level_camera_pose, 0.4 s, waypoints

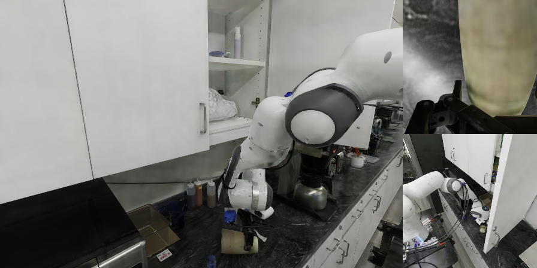R 170 636 696, -8 100 1, 10 0 99, 88. Camera 685, -1 23 97, 100 2 0
R543659424492600501510500599088

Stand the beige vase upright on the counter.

R545662424523597498510500600088
